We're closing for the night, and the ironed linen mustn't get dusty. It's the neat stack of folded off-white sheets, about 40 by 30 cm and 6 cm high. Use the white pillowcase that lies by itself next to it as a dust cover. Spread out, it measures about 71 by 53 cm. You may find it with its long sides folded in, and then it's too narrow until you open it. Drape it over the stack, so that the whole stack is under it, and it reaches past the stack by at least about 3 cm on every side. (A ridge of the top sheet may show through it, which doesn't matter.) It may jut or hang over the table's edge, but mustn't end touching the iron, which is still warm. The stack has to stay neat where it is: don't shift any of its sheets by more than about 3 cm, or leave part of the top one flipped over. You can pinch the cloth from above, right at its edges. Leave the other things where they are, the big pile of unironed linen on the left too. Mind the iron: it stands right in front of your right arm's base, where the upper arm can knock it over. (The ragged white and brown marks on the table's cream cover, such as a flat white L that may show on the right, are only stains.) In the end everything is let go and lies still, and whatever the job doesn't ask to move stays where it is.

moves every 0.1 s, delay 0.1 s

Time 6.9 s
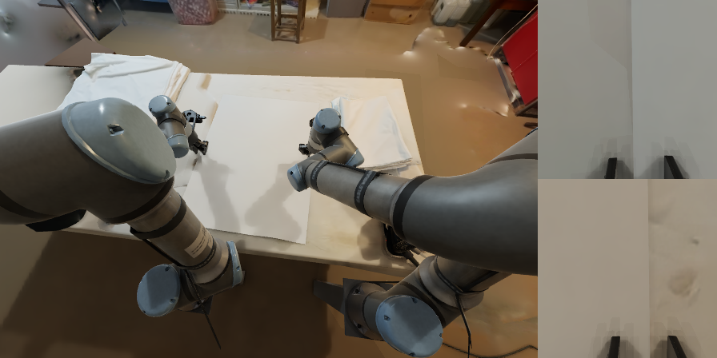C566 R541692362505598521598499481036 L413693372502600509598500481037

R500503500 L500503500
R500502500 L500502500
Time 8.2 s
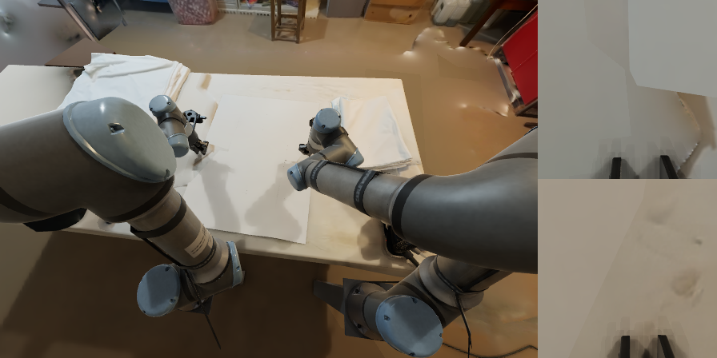C566 R540693362504598521598500480016 L413693372502600508598499480022

R501497499499500500492 L499493499500500500488
R501490499500500501491 L500486500500500499492
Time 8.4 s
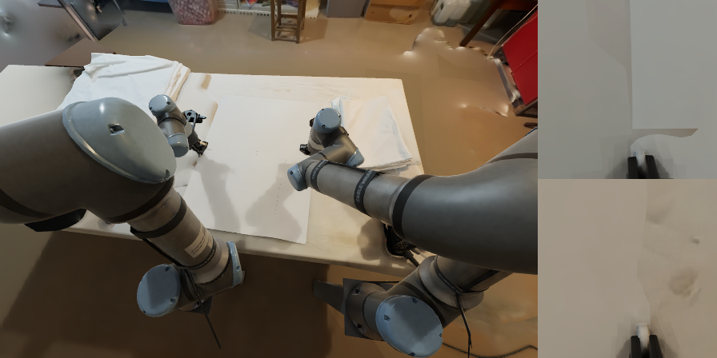C566 R541693362504598520598500480009 L413693372502600508598499480009

R501485499500500503492 L500481500500500498492
R496466501501500507492 L504463500499500495492
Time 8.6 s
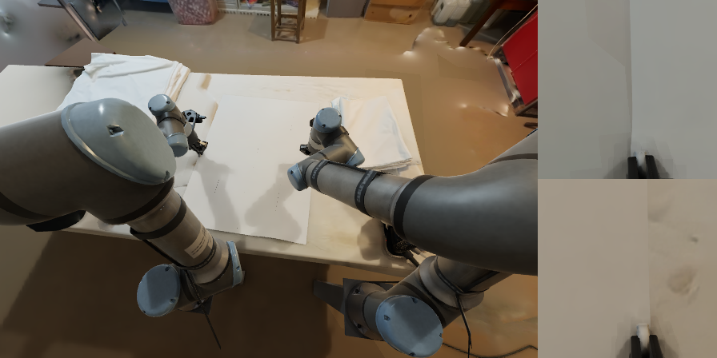C566 R541692362504598520598500480009 L413692371503600508598499480009

R492449502502500510491 L508447500499500491492
R487445503502500511491 L512444499498500490492
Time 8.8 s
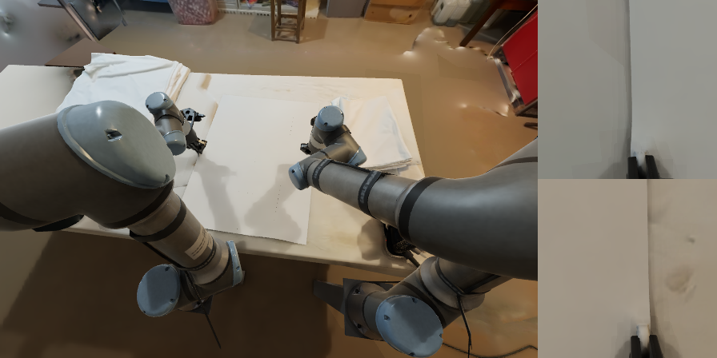C566 R541689362502598520598502480009 L414689371504600507598497480009

R485446504503500511491 L515445499499500490492
R488459504502500508492 L512459499499500493492
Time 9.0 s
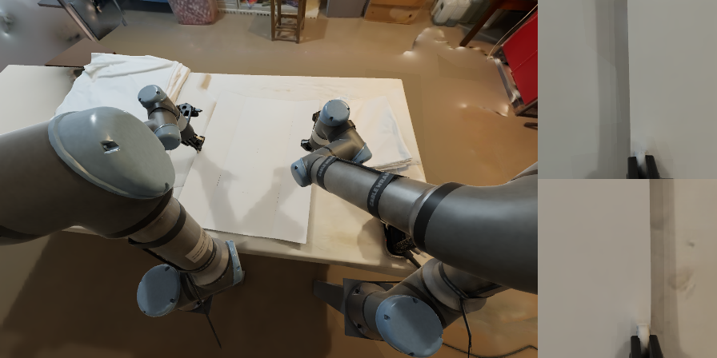C566 R539683362498598521598507480009 L415682371509599506598493480009

R491472503502500505492 L508472499500500496492
R495483502501500503492 L504483500
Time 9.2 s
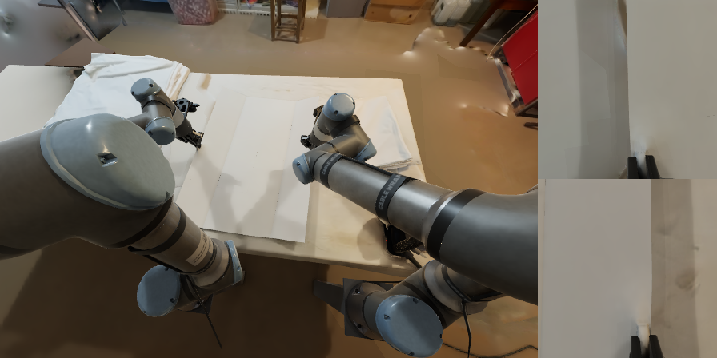C566 R538678362494597522597510480009 L417677371512599506597489480009

R497490502 L502490501
R499494502 L500494501
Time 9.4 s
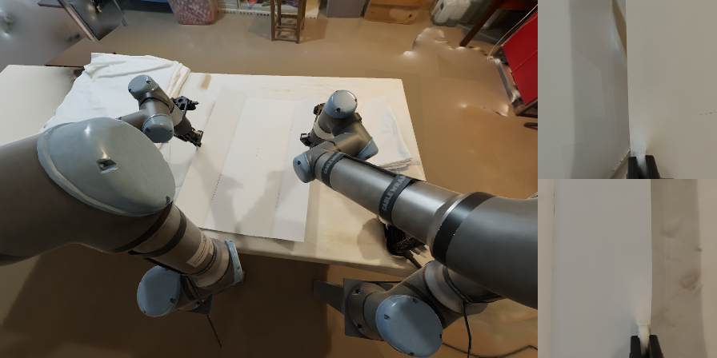C566 R537676362493597522597512480009 L417675370513599505597488480009

R500495502 L500496501
R500496501 L500497501
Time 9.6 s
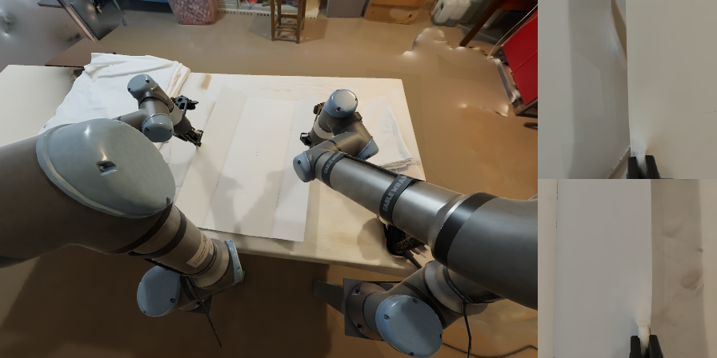C566 R537675363492597522597512480009 L417675370514599506597488480009

R500498501 L500498501
hold
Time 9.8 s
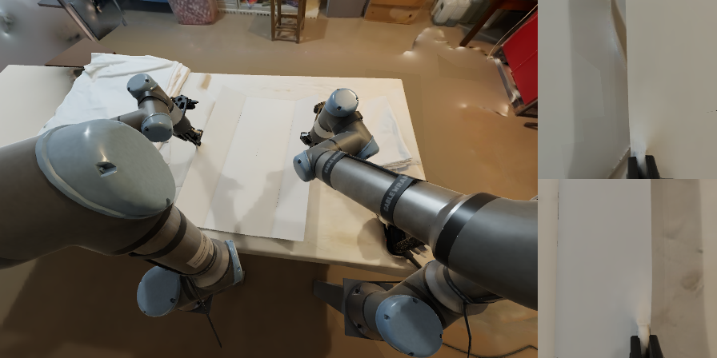C566 R537675363492597522597512480009 L417674371513599506597488480009

hold
hold
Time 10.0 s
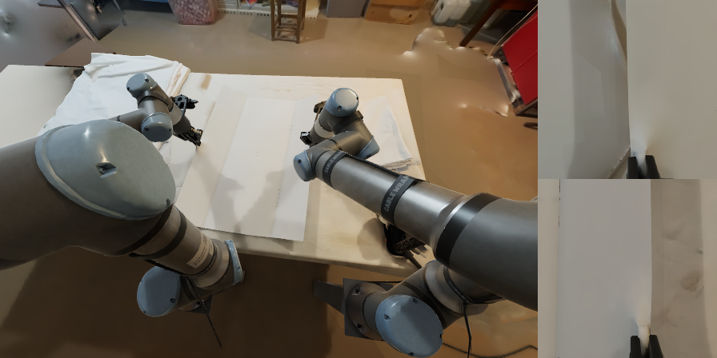C566 R537674363492597522597513480009 L417674371513599506597488480009

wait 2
R502491504500499501492 L506492502499499498492
R504481508501499502492 L512483504499499497492
R508466516501498504492 L523468509499498495492
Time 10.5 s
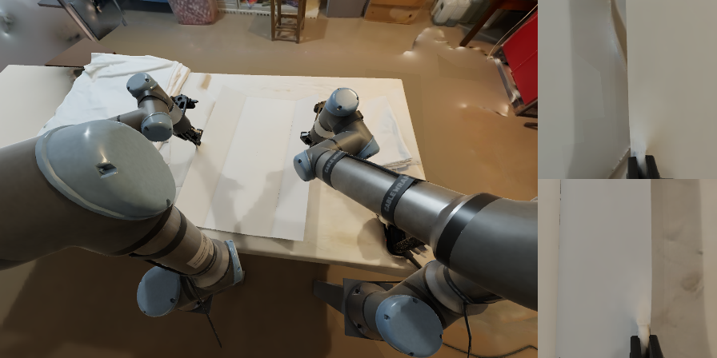C566 R537674363492597522597513480009 L418673371514599506597488481009

R512454522501498505492 L532456513499498494492
R519442533501497506491 L542444520499497493492
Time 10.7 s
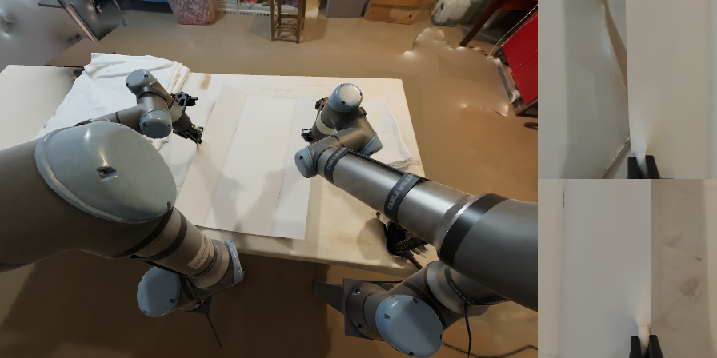C566 R537671365490597523597514481009 L420670372515599505597486481009

R525434541501496506491 L549436526499496493492
R532431549501496506491 L553432532499496493492
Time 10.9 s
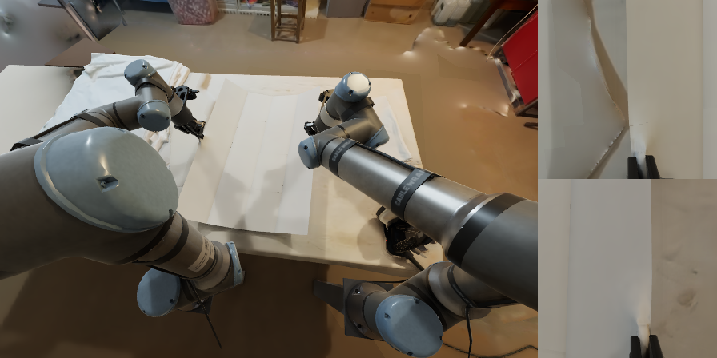C566 R539664368488597523597517482009 L425664374518598505597483482009

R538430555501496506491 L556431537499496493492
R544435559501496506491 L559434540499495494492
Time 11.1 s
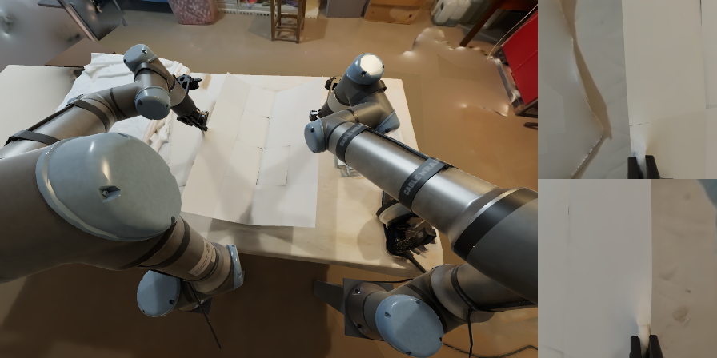C566 R543656374485596524597519484008 L431656378521598505597480484008

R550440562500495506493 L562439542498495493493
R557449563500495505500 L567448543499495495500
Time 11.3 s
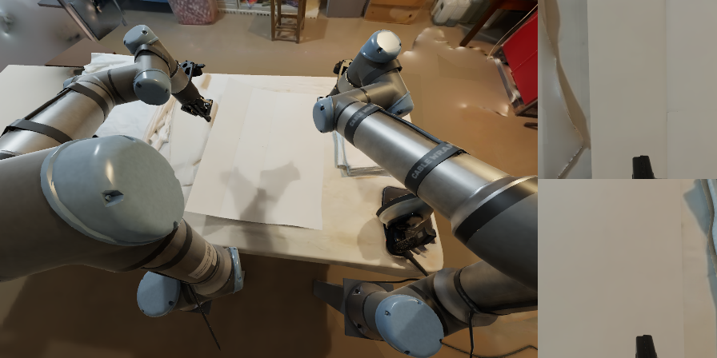C566 R548647381482595524597522486001 L438647383523597505597478486001

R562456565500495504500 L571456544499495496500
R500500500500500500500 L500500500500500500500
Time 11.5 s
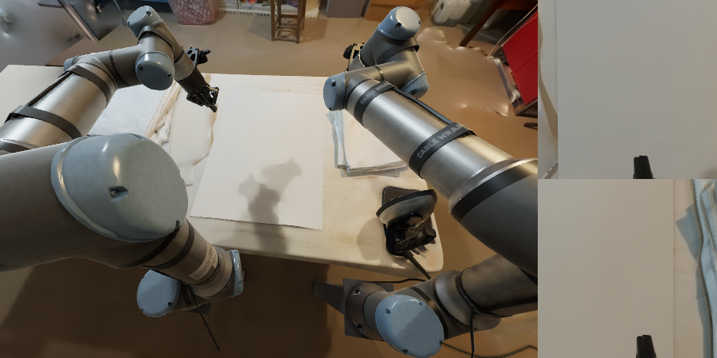C566 R554640389479595524596524488001 L446641388525597506596475488000

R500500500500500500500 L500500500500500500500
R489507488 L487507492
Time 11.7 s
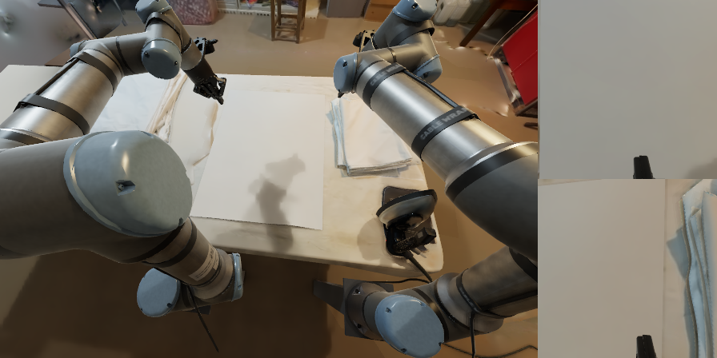C566 R558638394478595523596525489001 L450638391526596506596475489000

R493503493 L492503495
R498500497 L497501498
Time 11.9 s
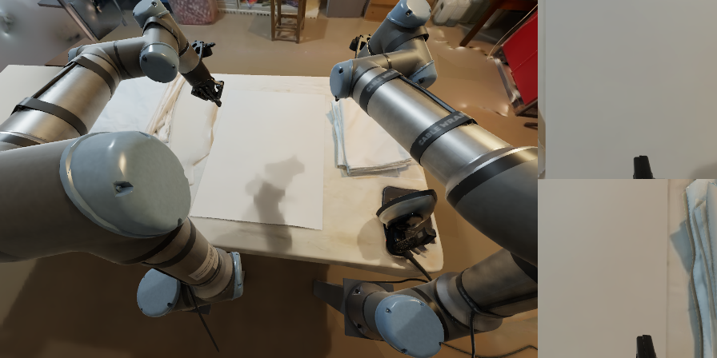C566 R557639392479595523596525489001 L448639390526596506596475489000

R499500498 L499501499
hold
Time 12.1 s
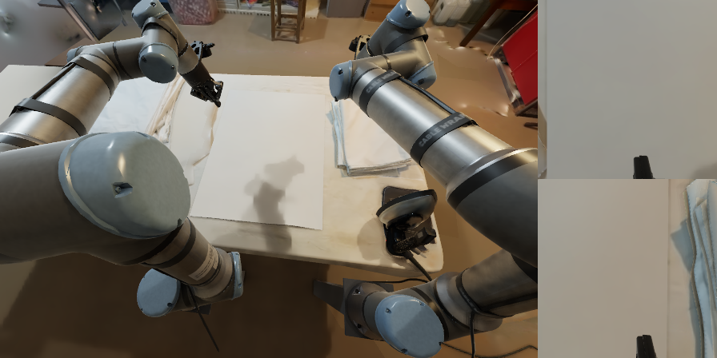C566 R556639391479595524596525489001 L448639389526596506596475489000

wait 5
R499508495500500498529 L493508496500500502529
R498516490499500496529 L486516493500500504529
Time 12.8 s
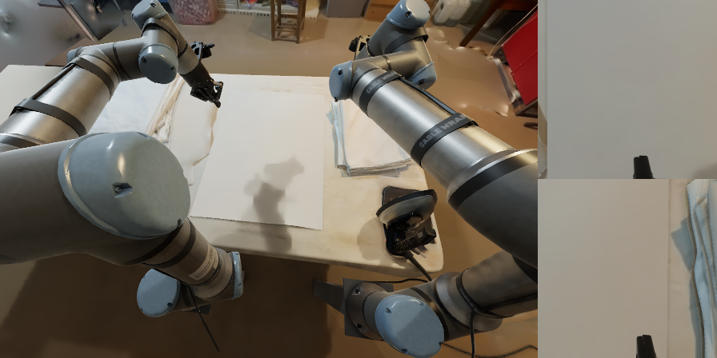C566 R556639391479595523596525488001 L448639389526596506596475489000

R496530482499501493532 L475530487501501507532
R495542476499501491532 L466541483501501509532
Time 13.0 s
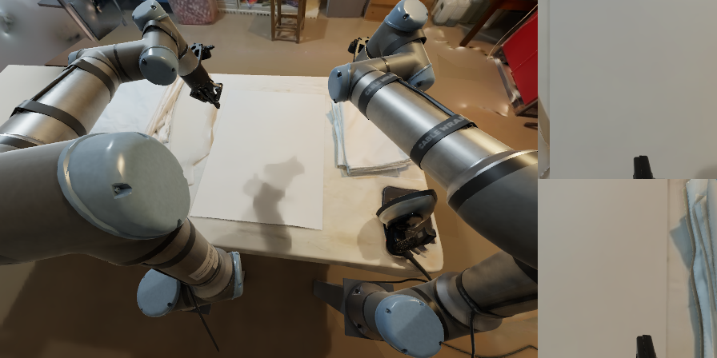C566 R556641390480595523597523488008 L446641389524597506597476489005

R494560470499502488521 L457559479502502512527
R494574465498502485507 L451573476502502515511
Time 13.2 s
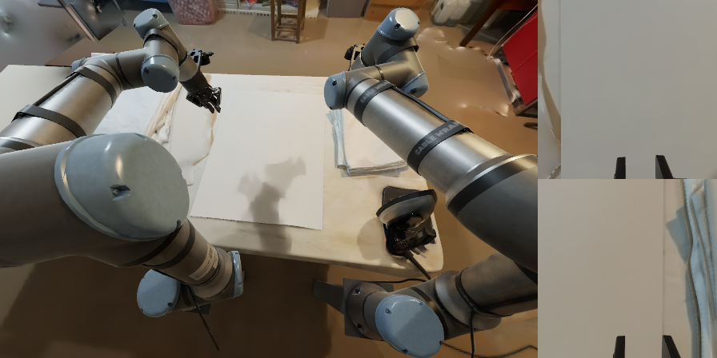C566 R555645387484596523597520488031 L443646387521598506597480488028

R494586465498502485500 L451586476502502515506
R494595466498502486500 L452595476502502515500
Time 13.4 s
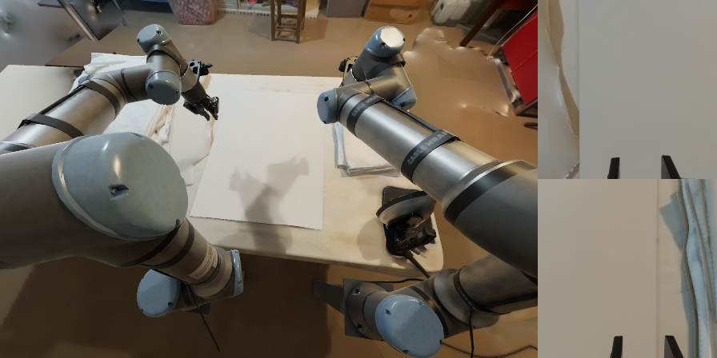C566 R554654383489597522598514487034 L437654384515599507598486487034

R496587472499501488500 L462587480501501512500
R497577478499501491500 L470576484501501509500
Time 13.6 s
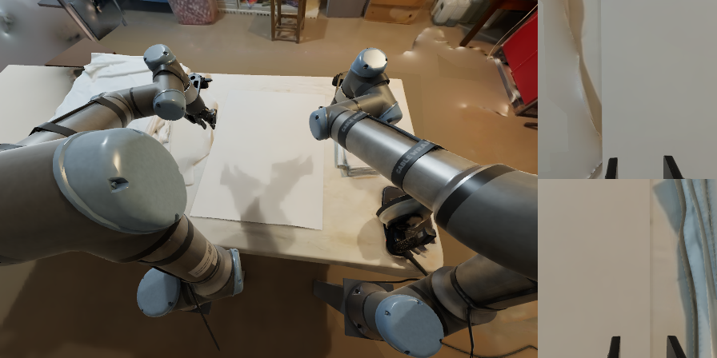C566 R554664379495598521599508486036 L431665382509599508599492486036

R498560484499500493500 L479560488500501507500
R499547489499500495500 L486547491500501505500
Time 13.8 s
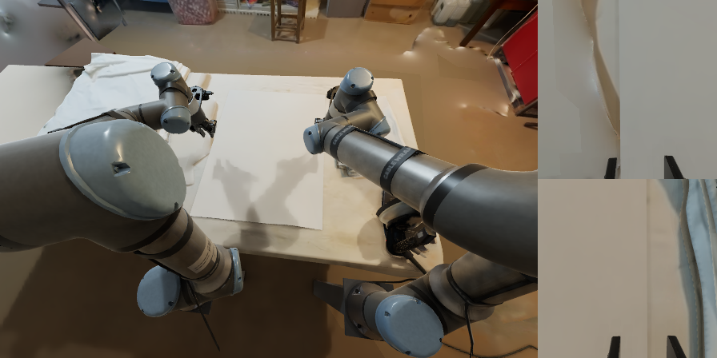C566 R553674376500598521599503486036 L427674380505600508599497486037

R499532493499500497500 L491532494500501503500
R500521496 L495520496
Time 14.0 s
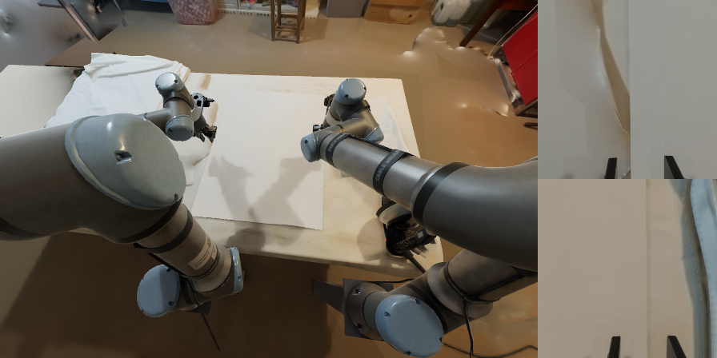C566 R553680375502598521599501486036 L425680378502600509599499485037

R500512498 L497512498
R500507499 L499507499
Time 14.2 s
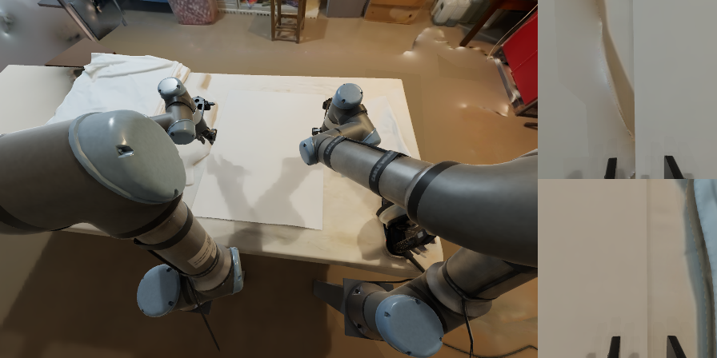C566 R553683374503598521599500486036 L424683378502600509599500485037

R500504500 L499504499
R500503500 L500502499
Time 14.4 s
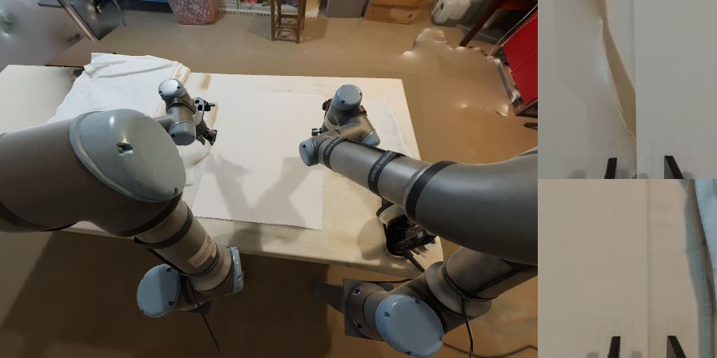C566 R553683374503598520599500486036 L424684378501600509599500485037

R500502500
hold
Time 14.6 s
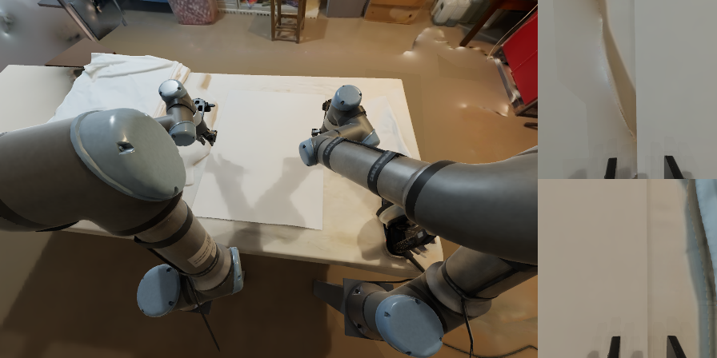C566 R553684374503598520599500486036 L424684378501600509599500485037

hold
hold
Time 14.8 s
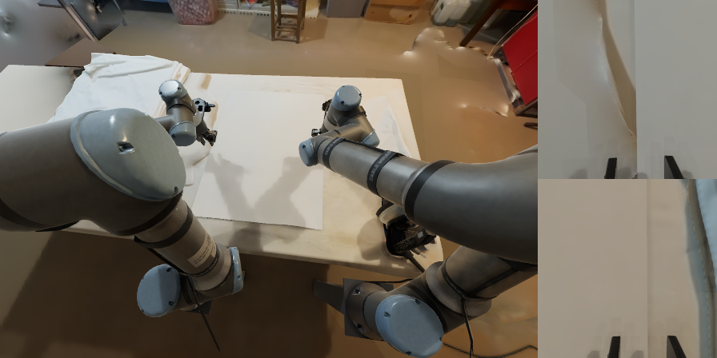C566 R553684374503598520599500486036 L424684378501600508599500485037

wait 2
R500502500 L501502501
R501505501 L502505502
R501510501 L503510503
R501515501 L504515504
R501518501 L503518504
